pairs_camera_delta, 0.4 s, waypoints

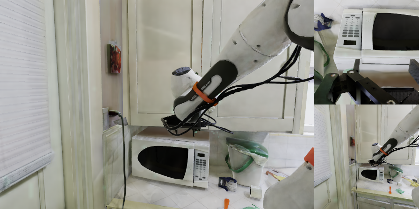R 137 143 826, 15 77 62, -96 -3 28, 77. Camera 568, 1 -99 -11

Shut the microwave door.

position x=+4 y=+8 z=-15 rotation rx=-1.3 ry=+0.4 rz=+0.9 grip=+11
